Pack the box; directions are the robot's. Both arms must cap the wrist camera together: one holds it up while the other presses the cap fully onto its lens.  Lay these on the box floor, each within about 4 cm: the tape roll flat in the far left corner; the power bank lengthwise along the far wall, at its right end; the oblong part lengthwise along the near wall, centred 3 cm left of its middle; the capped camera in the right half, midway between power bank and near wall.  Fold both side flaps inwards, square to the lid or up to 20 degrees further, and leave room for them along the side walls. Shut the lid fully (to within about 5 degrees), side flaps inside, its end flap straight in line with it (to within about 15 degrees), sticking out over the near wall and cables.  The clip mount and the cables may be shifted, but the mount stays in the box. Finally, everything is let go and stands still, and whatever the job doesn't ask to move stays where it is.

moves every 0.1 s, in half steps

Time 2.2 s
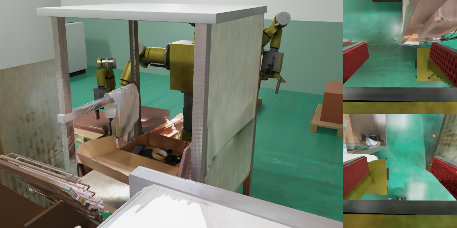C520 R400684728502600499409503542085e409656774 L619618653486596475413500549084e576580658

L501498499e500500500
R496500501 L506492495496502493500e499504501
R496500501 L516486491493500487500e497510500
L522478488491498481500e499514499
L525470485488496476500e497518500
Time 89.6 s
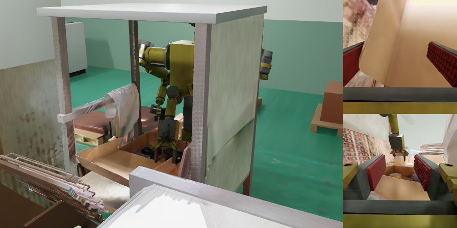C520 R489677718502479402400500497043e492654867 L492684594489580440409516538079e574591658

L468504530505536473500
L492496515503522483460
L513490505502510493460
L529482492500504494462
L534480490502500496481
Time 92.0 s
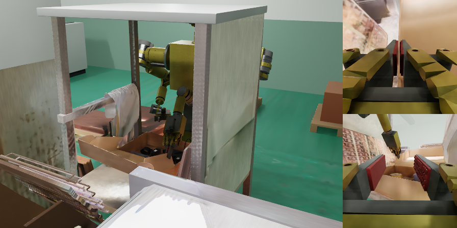C520 R489677718502479402400500497043e492654867 L497676599478563426414522545003e580583654

L518488525458502526498
L516492526458502523498e493576496
L515496527458502523498e490600498
L515510525474502516498
L508508517484502509498
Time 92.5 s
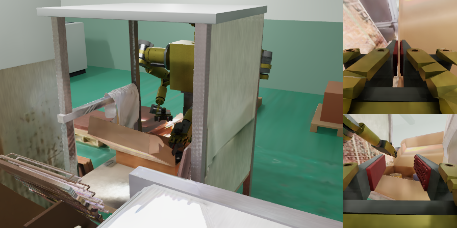C520 R489677718502479402400500497043e492654867 L502675605468529410410518538003e578599654

L504502507491500505498e503534500
L500504503e509518495
L500504500500500497527
L500500500500502497527
L500500500499502499522
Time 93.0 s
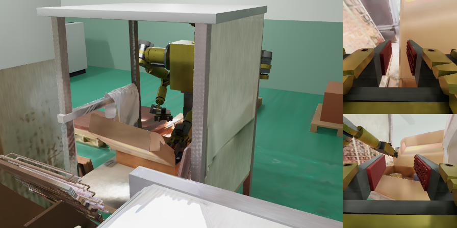C520 R489677718502479402400500497043e492654867 L502674605467526409409518538025e578602654

L500500500499500499505
hold
hold
hold
L497496494506494495500
L496490490513490491500
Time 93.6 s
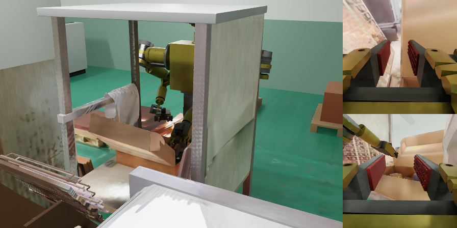C520 R489677718502479402400500497043e492654867 L502674604471530409409520536027e578601655

L488478481523480484500e491476503
L482472475531472474500e472470520
L478468474542476477500
L473462471549484482500
L477464470551496490500
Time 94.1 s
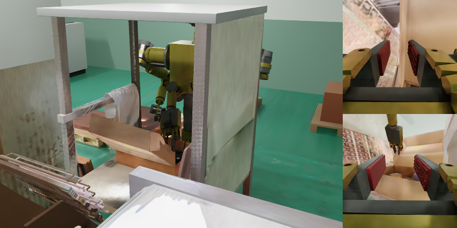C520 R489677718502479402400500497043e492654867 L498668597496566425409529530027e573591658

L475464471552502500500e506446503
L485472475538502503500e495456510
L489474483521502502500
L496492496511500500473
L497500500501498501473
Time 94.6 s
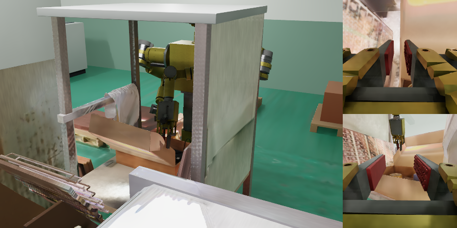C520 R489677718502479402400500497043e492654867 L494661592494583444409519538009e573584660

L500502500500500500485
hold
hold
hold
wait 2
L503498506493500504499
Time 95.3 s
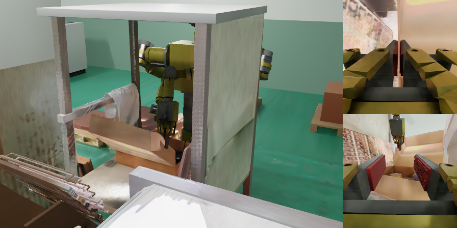C520 R489677718502479402400500497043e492654867 L494661592494582443409519538002e573583659

L508494512488500508499
L518488522478500515499e546430485
L523484530470500520499e543420493
L527480532465502519498
L526490536464502520498
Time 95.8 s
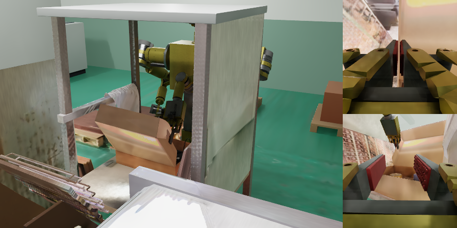C520 R489677718502479402400500497043e492654867 L499658600482563424406512533003e582572656

L524494538465502521498
L526498539465502521498
L524502540465502521498
L524508540465502521498
L523512539467502520498e470602500
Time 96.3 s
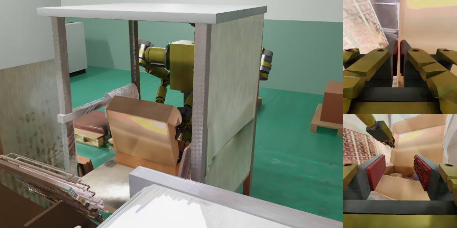C520 R489677718502479402400500497043e492654867 L506658611471528409405503532003e575581659

L523516539468502522498e477622499
L520520530480500516498
L511516520487500509498
L503506509493500504498e504542496
L501506504e512526489
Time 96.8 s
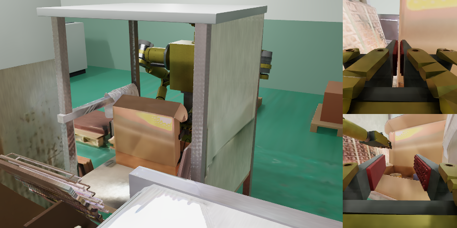C520 R489677718502479402400500497043e492654867 L509659616468509406405499532003e572600659

L504504499
hold
hold
L500500500501500501523
L500500500501500501523
L500500500500500500519
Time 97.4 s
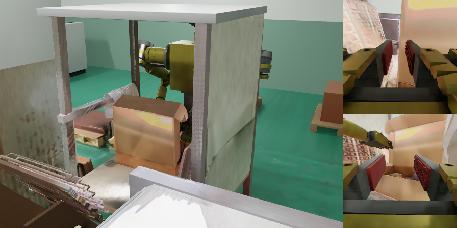C520 R489677718502479402400500497043e492654867 L509659616469510406405497531022e573600659

L500500500500500500505
hold
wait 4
L504492510
L506484521
L513470543e509520492
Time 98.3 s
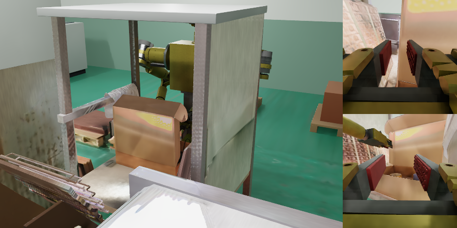C520 R489677718502479402400500497043e492654867 L510657619469510406405497531024e573600659

L518458560e509524492
L481490562503514492477
L436516560505530482477
L418528550505536479487
L408536542506538478500e507478493
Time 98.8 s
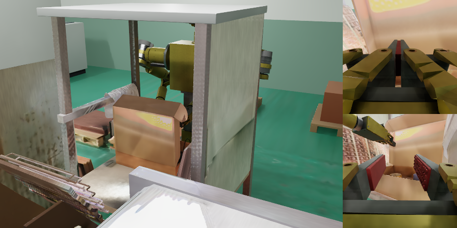C520 R489677718502479402400500497043e492654867 L498659635450519415415508552000e572597659

L408538537505538476500e512482489
L410540535506536478500
L408538537506536478500
L407536535505538479500
L408536534505538479500e513488491
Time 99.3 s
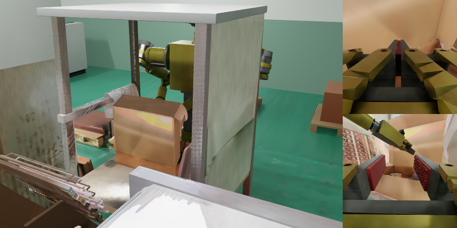C520 R489677718502479402400500497043e492654867 L471671647429538441444521580000e574590658

L408538534505536476500e512500489
L410540532506536478500
L408538537506536478500
L430524525502522487500
L447510519500508497500e486538508
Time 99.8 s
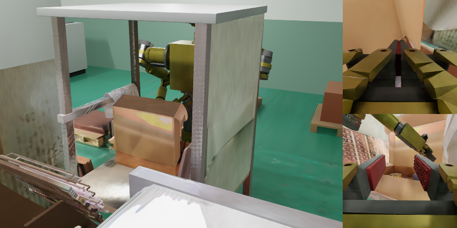C520 R489677718502479402400500497043e492654867 L449680656423553464474525593000e572589660

L468508513e496544498
L483508508
L491504505
hold
hold
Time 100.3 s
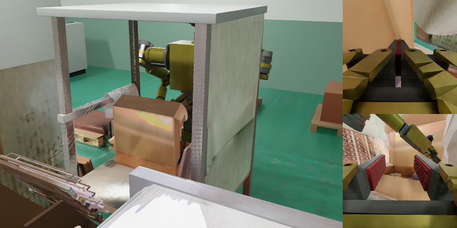C520 R490677718502479402400500497043e492654867 L445681657423554465475525593000e571595660

hold
L499500501
hold
L496500504
L491498508e503520497
L493498510e504524496
L494502508
L494500505
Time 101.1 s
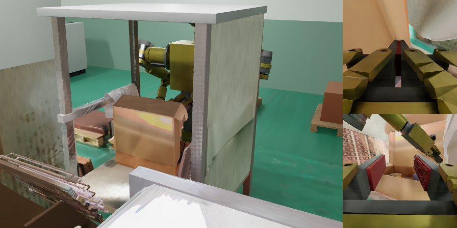C520 R490677718502479402400500497043e492654867 L443681659423554465475525594000e570598660

L497500503
hold
Le504510496
Le504508496
hold
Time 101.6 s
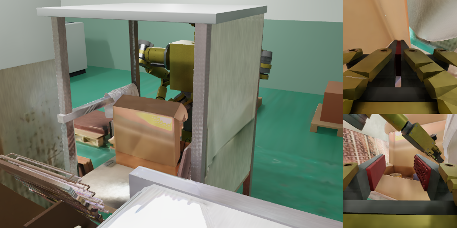C520 R490677718502479402400500497043e492654867 L443681660423554465475525594000e571598660

hold
hold
L510494496
L519490494
L541476489500498497500
L563460488502494496500
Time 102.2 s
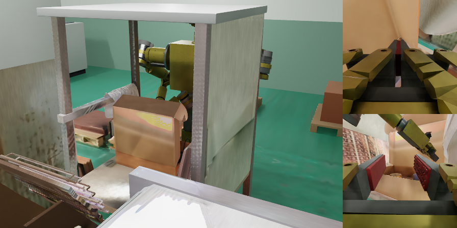C520 R490677718502479402400500497043e492654867 L450677658425555464474525593000e574593658

L571434497500486492500
L575416507500480486500
L572406512499480487500
L572406512499480487500
L568404505500482486500e513348570
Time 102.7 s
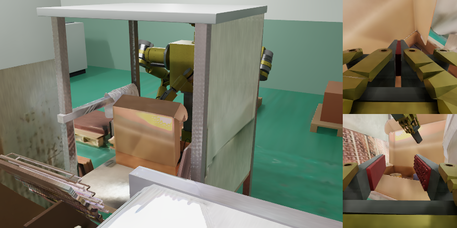C520 R490677718502479402400500497043e492654867 L471656660441565452459527587000e578565663

L565402499499482487500e522314611
L560392482496484487500
L553390475496488487500
L548392469498488489500
L544392462499490490500
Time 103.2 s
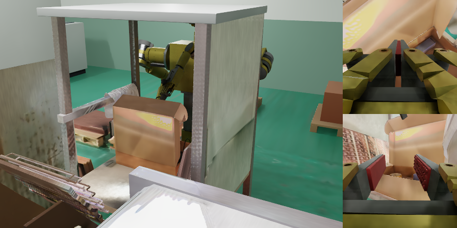C520 R490677718502479402400500497043e492654867 L487630655457572445453534581000e589531685

L542396460502492490500
L538396459502492490500e547460533
L519414444511486500500e532474522
L500424426517480512500
L470470421526476525500
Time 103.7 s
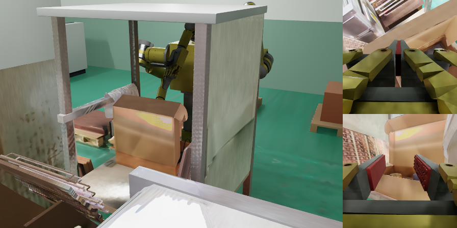C520 R490677718502479402400500497043e492654867 L492606639463576447442525577000e599525687

L443512419533474538500
L446536425529478528500e477538455
L454548433524486516500e463544463
L464556444516492502500
L472562452512498492500
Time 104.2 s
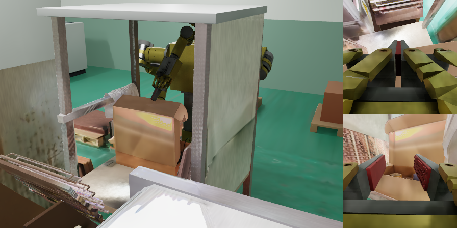C520 R490677718502479402400500497043e492654867 L479616620457580458429498570000e591538674

L473566457512500492500
L473566457512500492500
L478564468510500490500
L485558478509500492500
L498540504506500497500
